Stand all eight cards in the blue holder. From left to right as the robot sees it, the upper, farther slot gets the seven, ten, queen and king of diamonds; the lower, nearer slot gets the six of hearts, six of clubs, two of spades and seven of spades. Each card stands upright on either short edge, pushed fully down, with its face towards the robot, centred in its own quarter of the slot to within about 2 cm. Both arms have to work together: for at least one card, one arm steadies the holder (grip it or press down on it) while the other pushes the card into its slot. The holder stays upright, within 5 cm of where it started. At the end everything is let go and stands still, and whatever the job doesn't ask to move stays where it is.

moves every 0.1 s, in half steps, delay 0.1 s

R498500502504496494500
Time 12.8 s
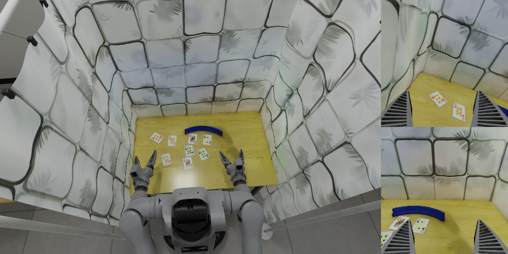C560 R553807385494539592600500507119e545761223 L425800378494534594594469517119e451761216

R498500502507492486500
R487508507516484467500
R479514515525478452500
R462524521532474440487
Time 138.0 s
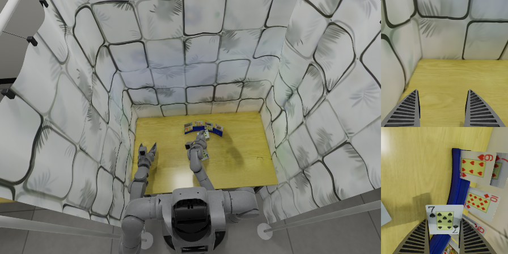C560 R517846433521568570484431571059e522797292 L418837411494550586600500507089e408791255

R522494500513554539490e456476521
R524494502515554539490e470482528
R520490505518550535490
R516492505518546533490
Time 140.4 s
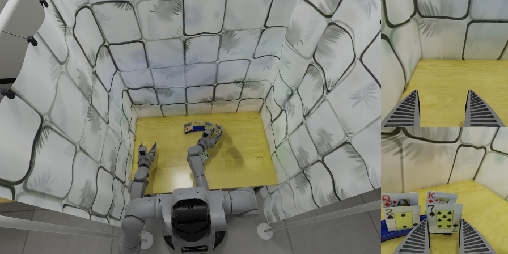C560 R540844436552550569584482449059e510791295 L418837411494550586600500507089e408791255

R494498506
R492498503
R492498503
R492498503
R496498504
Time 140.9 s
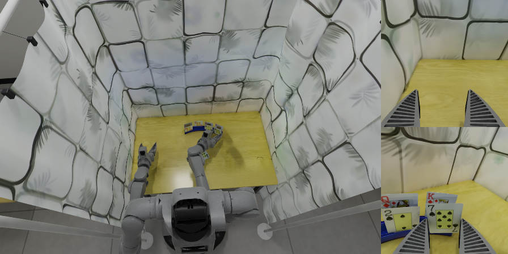C560 R540844437552549570584482449059e511791295 L418837411494550586600500507089e408791255

hold
hold
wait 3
R504502506
R507504513
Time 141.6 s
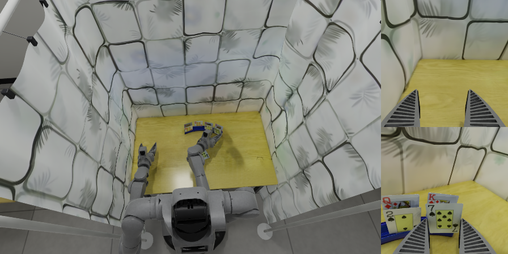C560 R540844437552549570585482450059e511791296 L418837411494550586600500507089e408791255

R511504515
R515504515
R513502511e517510517
R511502509e519512515
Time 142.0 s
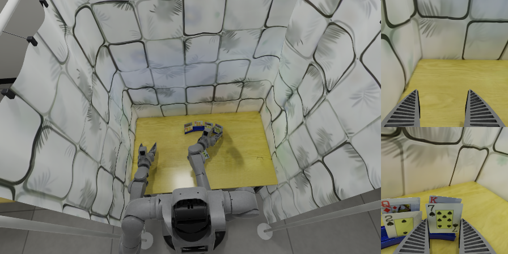C560 R541845440552549570585482450059e512792298 L418837411494550586600500507089e408791255

R510500505
R504504502
R500506500
R502506500
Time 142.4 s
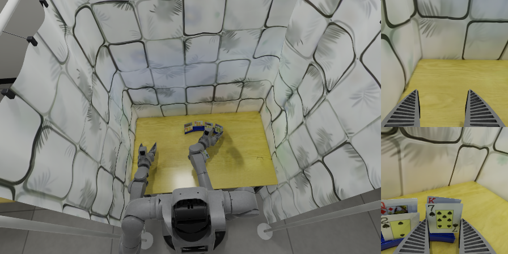C560 R542845441552549570585482450059e514793299 L418837411494550586600500507089e408791255

R502508500
R502508500
R504510500
R504510500
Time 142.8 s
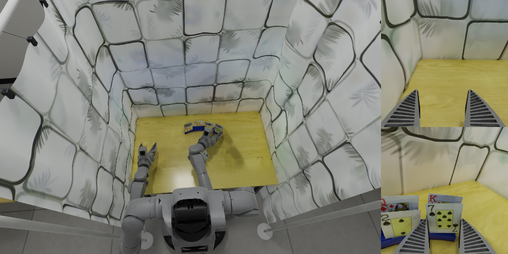C560 R541847441552549570585482450059e514793299 L418837411494550586600500507089e408791255

R504512500
R506512500
R506510500503502508490
R506508500509502517490
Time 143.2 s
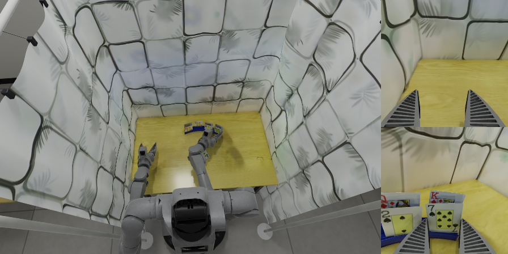C560 R541849441551549570585483450059e515794299 L418837411494550586600500507089e408791255

R508510497511502519490e523514480
R508514495509502517490e527516480
R508506497507502511490
R504504498506500506490
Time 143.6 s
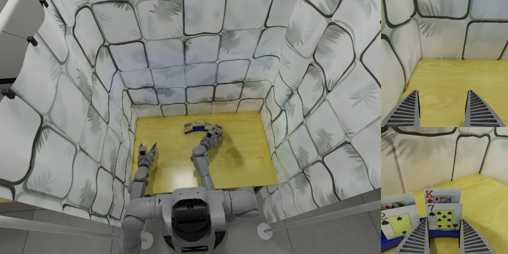C560 R541850441546551573586497449059e518795296 L418837411494550586600500507089e408791255

R504504498
R506504496
R506502498
R506502498
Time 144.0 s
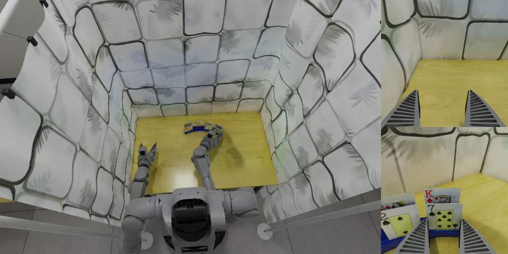C560 R541851441544550574586500449059e519796295 L418837411494550586600500507089e408791255

R504502498
R504502498
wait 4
R500500500500500500514
hold
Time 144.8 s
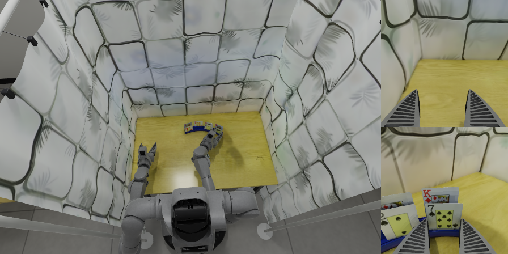C560 R541851441545550574586500449060e519796295 L418837411494550586600500507089e408791255

hold
R500500500500500500493
R500500500500500500492
hold
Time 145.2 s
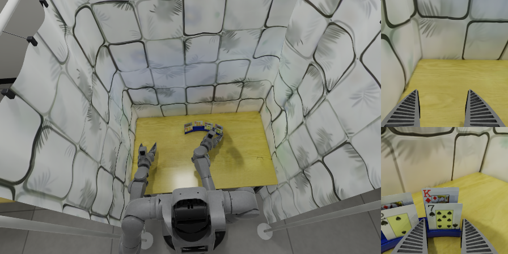C560 R541851441545550574586500449064e519796295 L418837411494550586600500507089e408791255

hold
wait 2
R498498496498498498500
R495494492496496494500
R485490479491490487500
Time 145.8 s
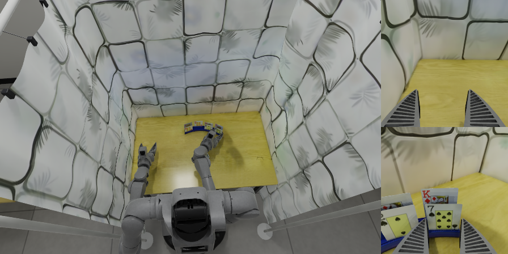C560 R542850441544550574586499449062e520796294 L418837411494550586600500507089e408791255

R480484471489486481500
R480482467494464468500
R482482467499442456500
R493490461503436452500
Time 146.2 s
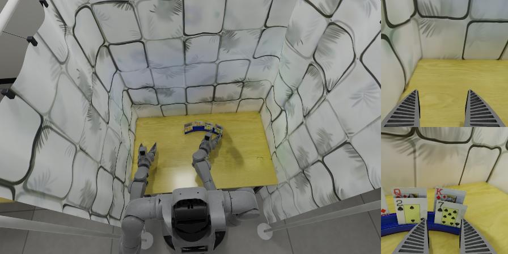C560 R537846436537546580593483467062e528798287 L418837411494550586600500507089e408791255

R495492464505438452500
R492492465508440450500
R488490467512442451500
R484492465514442447500
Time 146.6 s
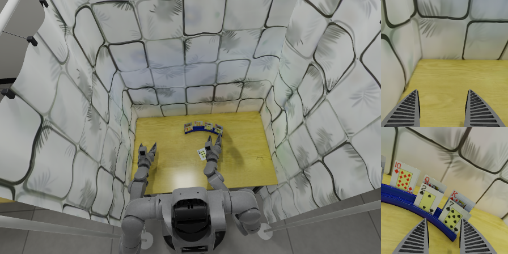C560 R535844430512534593588453506062e559800275 L418837411494550586600500507089e408791255

R481494463516440443500
R479496462516440439500
R477500460519442433500e615438516
R477504458519446425505e595440523
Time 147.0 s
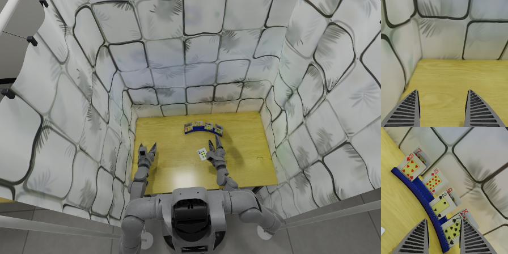C560 R531841424483523596554421528062e588791275 L418837411494550586600500507089e408791255

R475510454518450421505
R479508460516456417500
R482504469516460415500
R486500475514464417500
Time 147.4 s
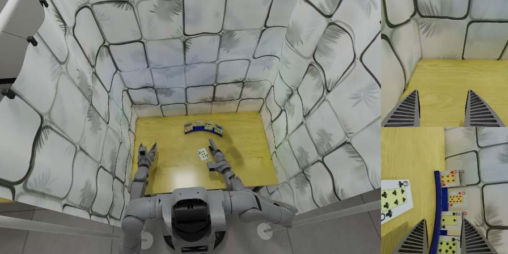C560 R524843414463528589491404527066e604780281 L418837411494550586600500507089e408791255

R485500479512468419500
R483500483510468422500
R483502487507466424500
R477508484505460424500
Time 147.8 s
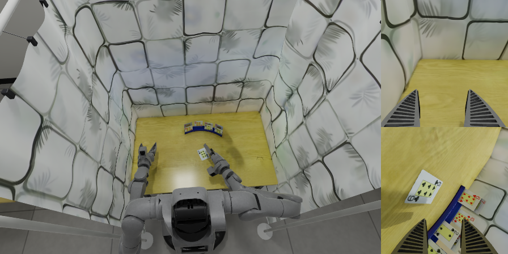C560 R521845409464545581434426512066e611772289 L418837411494550586600500507089e408791255

R475512482503456424500e505494540
R477514484501454428500e497504544
R477516484499452434500
R478508496500456446500
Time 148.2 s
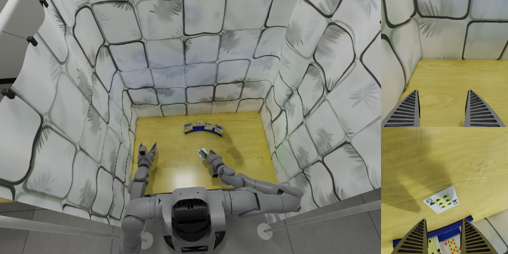C560 R517850403469564570406471485066e612771298 L418837411494550586600500507089e408791255

R482506503501462454500
R486504505500472468500
R487498509501480480500
R494500506501490492500
